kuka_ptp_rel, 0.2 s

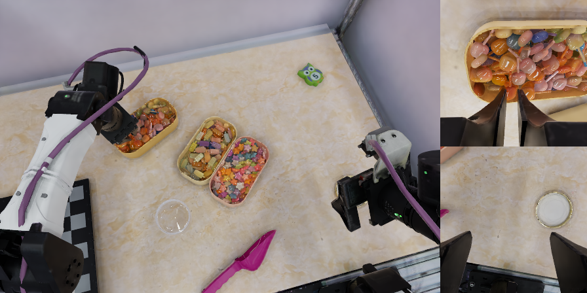R joints 0 47 57 -61 -6 -8, 203 -292 199, 62 11 -78, 18 -98 0, 86. L joints -18 135 126 -60 -9 -48, 499 147 79, 37 4 -93, 49 -86 15, 11. Camera 152 0 740, 36 -10 -93, -24 -97 1

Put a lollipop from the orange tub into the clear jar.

L: PTP_REL {A1 0.01, A2 -0.17, A3 -1.33, A4 1.25, A5 0.00, A6 0.01}
L: GRIP(10.7)
